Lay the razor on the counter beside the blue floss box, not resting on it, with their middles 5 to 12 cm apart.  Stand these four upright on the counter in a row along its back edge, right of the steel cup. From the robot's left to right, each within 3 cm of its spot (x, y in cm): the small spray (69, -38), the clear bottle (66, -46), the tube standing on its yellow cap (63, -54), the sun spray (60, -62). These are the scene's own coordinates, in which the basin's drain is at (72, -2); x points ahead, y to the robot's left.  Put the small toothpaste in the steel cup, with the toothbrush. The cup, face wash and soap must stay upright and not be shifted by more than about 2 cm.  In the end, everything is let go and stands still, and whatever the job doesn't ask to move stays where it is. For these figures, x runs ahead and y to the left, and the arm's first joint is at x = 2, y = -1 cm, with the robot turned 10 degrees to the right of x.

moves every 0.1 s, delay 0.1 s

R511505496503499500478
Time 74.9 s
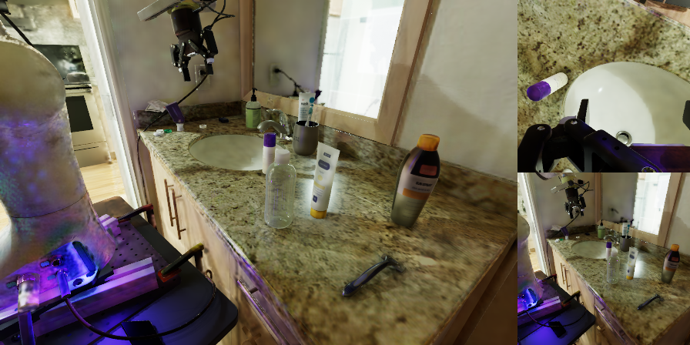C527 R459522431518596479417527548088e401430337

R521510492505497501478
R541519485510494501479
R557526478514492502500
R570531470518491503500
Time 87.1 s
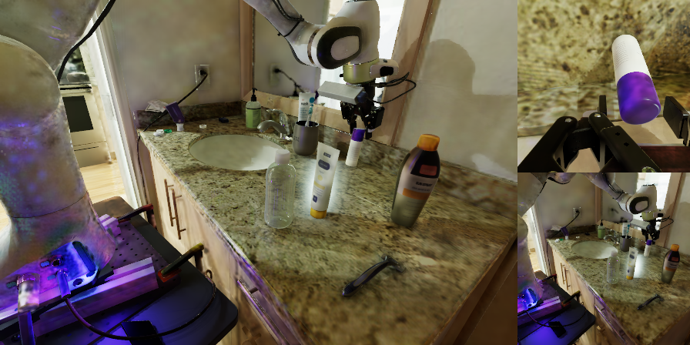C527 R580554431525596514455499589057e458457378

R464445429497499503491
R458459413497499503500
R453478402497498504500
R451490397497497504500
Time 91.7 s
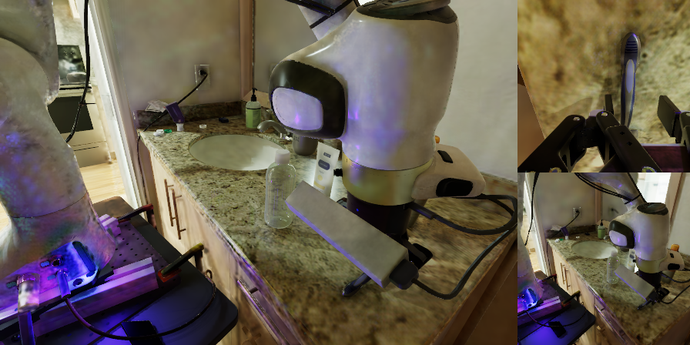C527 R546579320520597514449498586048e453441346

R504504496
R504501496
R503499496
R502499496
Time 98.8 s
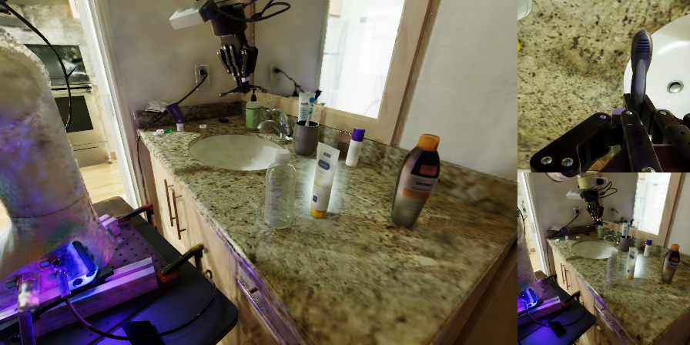C527 R489523409522597513439503579012e388434324

R478515599502498503490
R481519601501498504490
R484523602501498504490
R486525603501499504490
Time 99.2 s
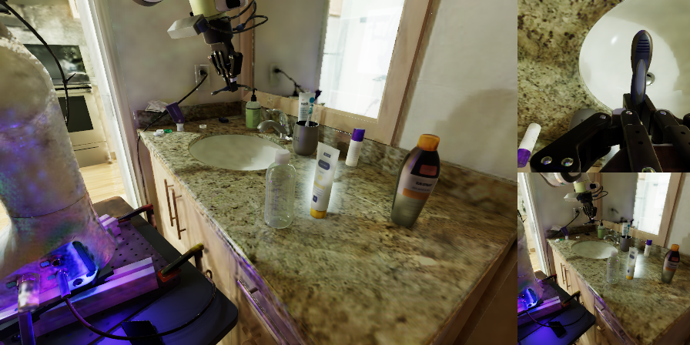C527 R481528436521597514436503577012e399431336

R488525602501499503490
R489525602501498502490
R488525602
R488525602501498502490
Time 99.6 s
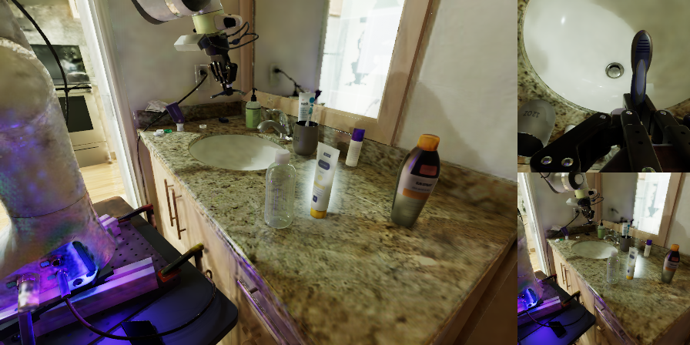C527 R476535463520597515434502575012e414431353

R488525603
R488525603500498502490
R488526602
R487526601499498502490
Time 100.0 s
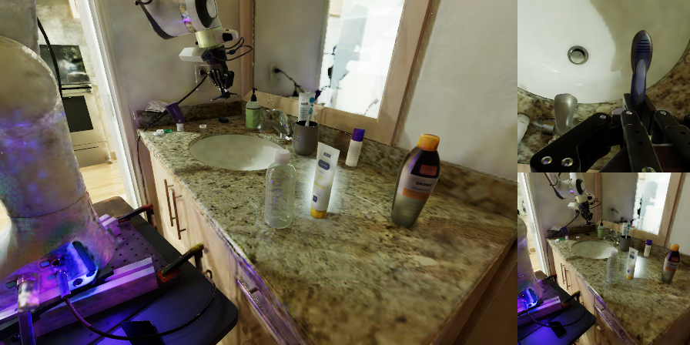C527 R470543492519597517431501573012e429439372

R489524597
R491523593499499501490
R495520582
R497517573498500499490
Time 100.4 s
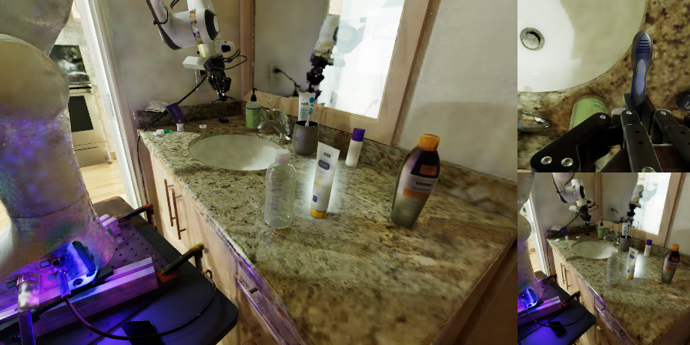C527 R464550518516597518429499571012e436454391

R500512559
R501508548
R504503531
R506499518
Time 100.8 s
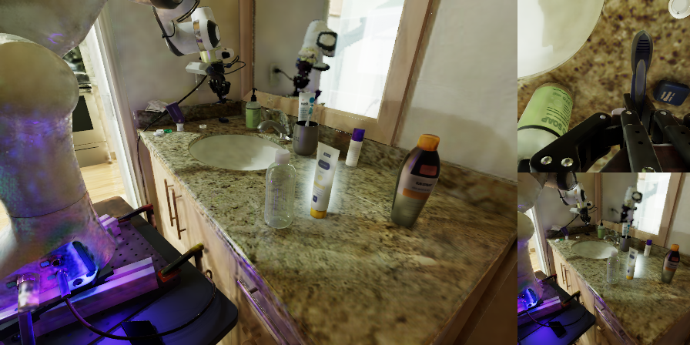C527 R462555532516597517429499570012e437467403

R507496509
R507494503
R505493501
R503495501
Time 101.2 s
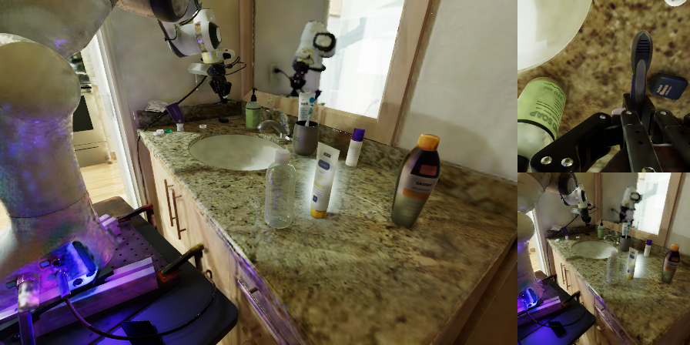C527 R463554534517597517430500571012e437470405

R501498501
hold
R500503500
R500503500
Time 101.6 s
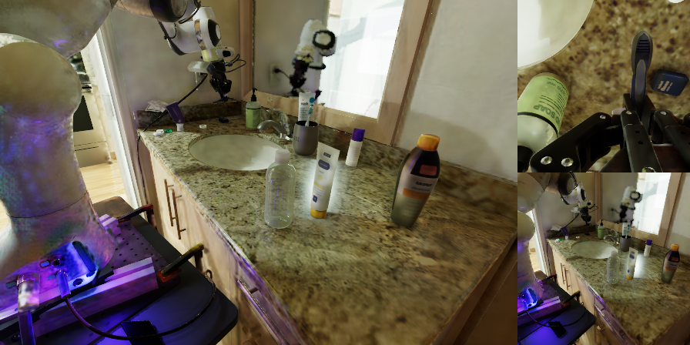C527 R463553534518597516430501571012e436471406

hold
hold
hold
hold
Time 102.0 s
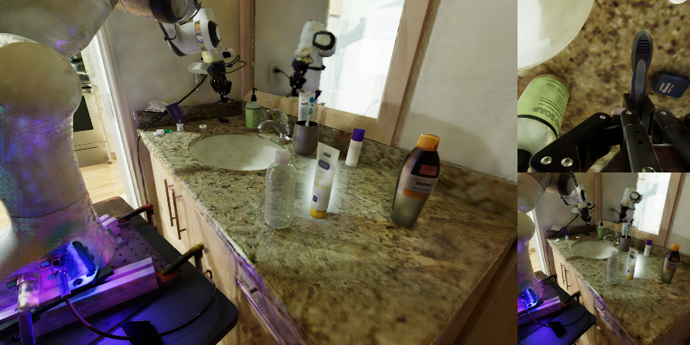C527 R463554534518597516430501571012e436472406

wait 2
R500511501
R500523501
R500538502
R501549503
R500554504
R500555504
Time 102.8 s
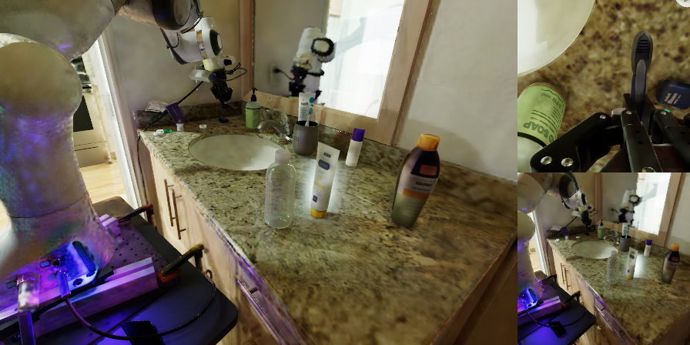C527 R464566535518597515429502570012e437476408

R499546503
R499537503
R500525503
R500516503502502500490
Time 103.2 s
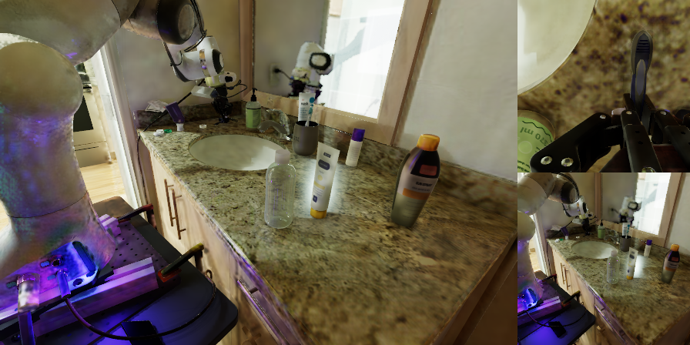C527 R464579535517597515428502569012e438481410

R500508504502502500490
R500503504502502500490
R500501503502502500524
R500501503502502500524
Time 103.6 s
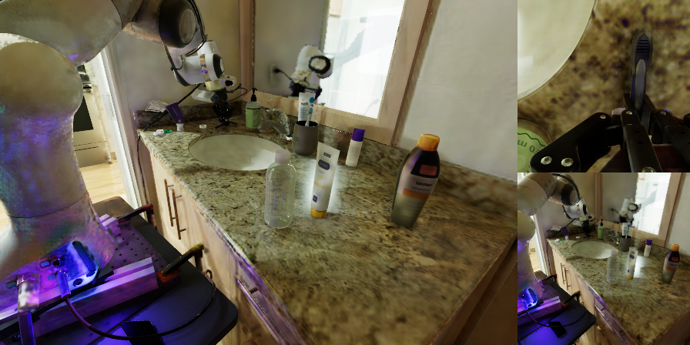C527 R464581535517597515428502569012e438483411

R500501503502502500524
R500501503502502500512
R500502502
hold
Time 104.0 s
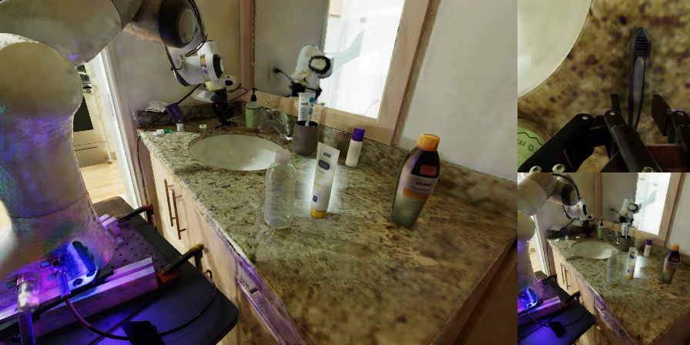C527 R464581536517597516429501570036e438483411

hold
hold
hold
hold
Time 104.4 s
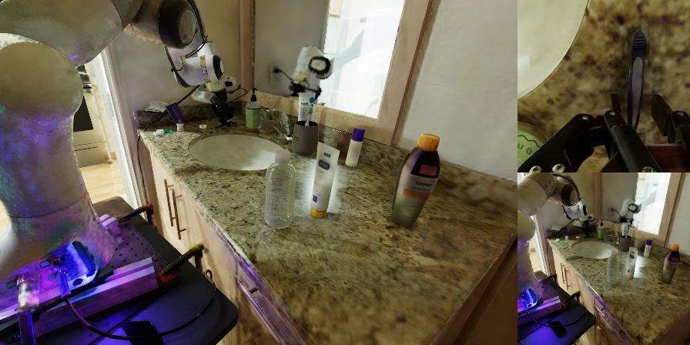C527 R464582536517597517429500571036e438483411

hold
R498487496
R495475494
R482458485501500501500
R469444475502499502500
R446440458503498503516
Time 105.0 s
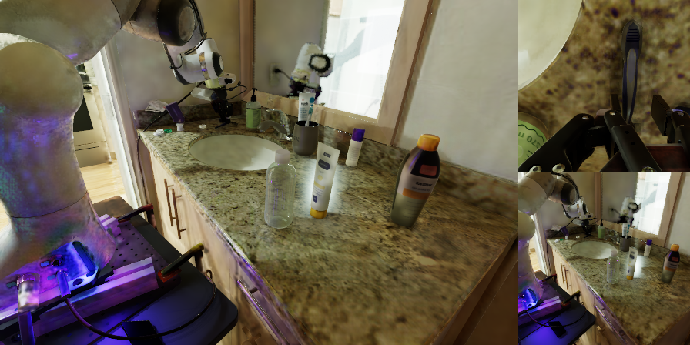C527 R462575537518596520429499571036e436477409

R430441442504497505516
R420445428504497506514
R418450419504497507500
R423454418504497506500
